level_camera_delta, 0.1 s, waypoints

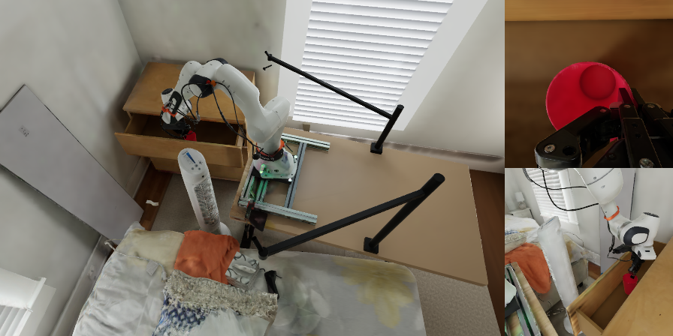R -434 1403 1209, 11 99 -11, -98 12 14, 5. Camera 2065, 0 82 57, 100 0 0

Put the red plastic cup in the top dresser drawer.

R494524504500499501495
